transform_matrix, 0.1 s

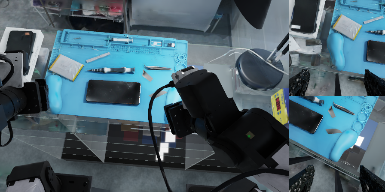R 205 -87 158, 51 21 -83, 44 -90 4, 64. L 211 276 164, 58 9 -81, 15 -99 0, 74. Camera 1 0 702, 38 1 -93, 8 -100 2
right matrix: 0.743 0.435 0.508 0.205 0.381 -0.900 0.213 -0.087 0.550 0.035 -0.835 0.158; gripper: 0.064
left matrix: 0.800 0.152 0.580 0.211 0.125 -0.988 0.087 0.276 0.587 0.003 -0.810 0.164; gripper: 0.074

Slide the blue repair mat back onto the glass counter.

right matrix: 0.722 0.473 0.505 0.203 0.388 -0.881 0.271 -0.078 0.573 0.001 -0.820 0.162
left matrix: 0.801 0.185 0.570 0.208 0.151 -0.983 0.105 0.277 0.580 0.002 -0.815 0.161
